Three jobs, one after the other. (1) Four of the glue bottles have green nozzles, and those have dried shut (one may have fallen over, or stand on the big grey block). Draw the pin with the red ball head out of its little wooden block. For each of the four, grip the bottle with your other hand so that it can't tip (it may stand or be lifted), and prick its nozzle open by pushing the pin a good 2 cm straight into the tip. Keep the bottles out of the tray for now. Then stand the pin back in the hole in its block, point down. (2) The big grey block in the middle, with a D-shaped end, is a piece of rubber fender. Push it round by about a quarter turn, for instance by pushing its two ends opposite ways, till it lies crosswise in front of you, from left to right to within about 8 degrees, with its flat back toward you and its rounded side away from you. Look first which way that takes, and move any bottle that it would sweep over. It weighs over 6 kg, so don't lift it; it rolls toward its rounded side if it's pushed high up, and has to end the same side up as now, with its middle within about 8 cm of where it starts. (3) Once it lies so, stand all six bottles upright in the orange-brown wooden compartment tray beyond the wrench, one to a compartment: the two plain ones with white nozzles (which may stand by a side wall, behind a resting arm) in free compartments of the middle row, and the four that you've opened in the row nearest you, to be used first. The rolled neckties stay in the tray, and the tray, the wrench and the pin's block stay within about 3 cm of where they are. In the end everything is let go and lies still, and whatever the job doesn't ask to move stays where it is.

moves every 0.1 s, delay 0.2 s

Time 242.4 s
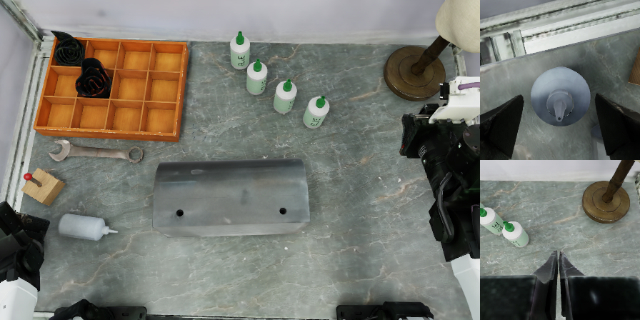C574 R580651318501536593600499499000 L380702263433572517526501597081

L493509505
L493509505
L493508505
L495506505
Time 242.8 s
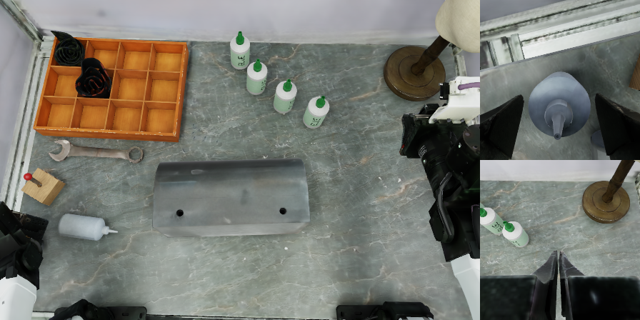C574 R580651318501536593600499499000 L379704263433573517526501597081

L497504505
L498503504
L499503503
L499503502
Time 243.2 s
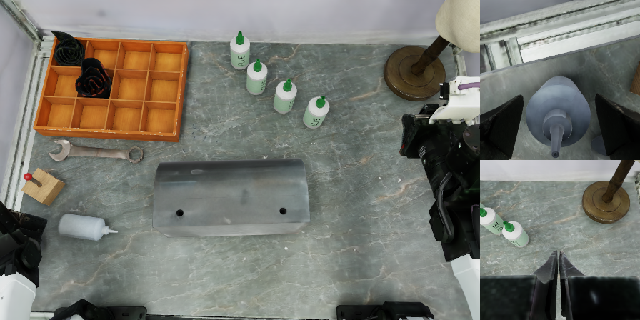C574 R580651318501536593600499499000 L378704264433572517526501597081

L499503501
L499502501
hold
hold
